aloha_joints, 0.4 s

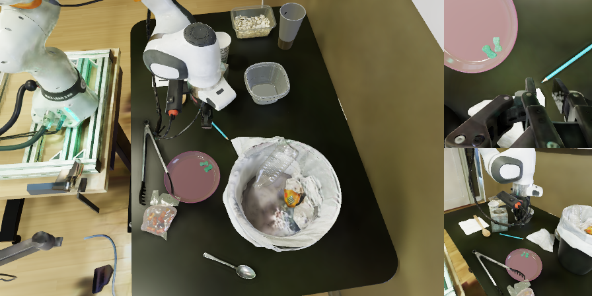R joints -16 7 -2 -143 -1 152 -12, 450 -147 169, 0 -2 -100, 9 100 -2, 26. Camera 464 -661 994, 2 45 -89, 100 -6 0
[-0.278, 0.129, -0.033, -2.500, -0.022, 2.648, -0.208, 0.30]

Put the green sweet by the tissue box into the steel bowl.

[-0.428, 0.348, -0.014, -2.439, 0.027, 2.802, -0.573, 0.29]
